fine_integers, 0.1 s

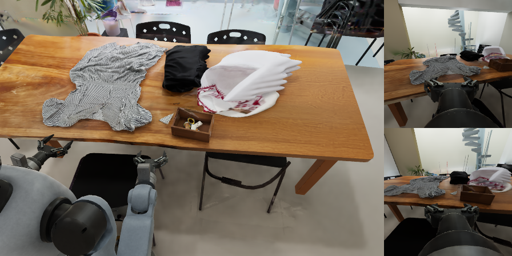R 431 -214 93, 90 17 -40, 18 -98 -1, 103. L 426 219 105, 96 -13 -25, -14 -99 -3, 103. Camera -118 -487 1035, 60 10 -80, 17 -99 0
43070,-21364,9335,-25287,-2284,-16596,10320,42577,21884,10513,24276,-1996,18787,10320

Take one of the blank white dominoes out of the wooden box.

45206,-23184,11542,-25991,-2718,-15900,10320,42577,21884,10513,24276,-1996,18787,10320
